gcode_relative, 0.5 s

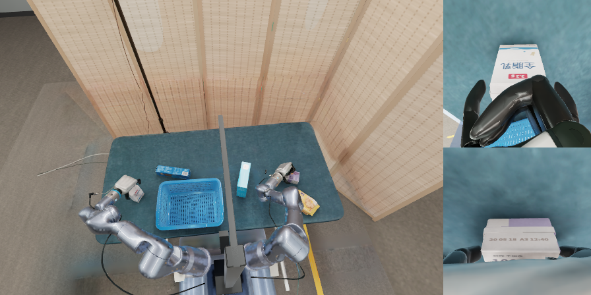R 462 -434 22, -13 -40 -91, 94 -33 1, 86, tips -25 79 132, -33 150 135, -35 78 86, -47 79 69, -62 78 62. L 410 484 87, -12 -23 -97, 88 -47 0, 89, tips 26 78 131, 38 153 133, 37 79 83, 48 81 66, 63 81 57. Camera -137 18 1277, 56 -3 -83, -7 -100 -1

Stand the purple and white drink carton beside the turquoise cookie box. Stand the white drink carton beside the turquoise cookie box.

T1 G91 G1 X-0.4 Y0.4 Z0.0 A0.2 B0.6 C0.0 S27.9
T1 M100 (thumb) 2.6 8.6 -7.2
T1 M100 (index) -1.0 -11.8 0.9
T2 G91 G1 X-0.3 Y0.3 Z0.3 A0.0 B0.0 C0.0 S28.7
T2 M100 (thumb) -2.8 9.0 -7.5
T2 M100 (index) 1.4 -13.8 1.1
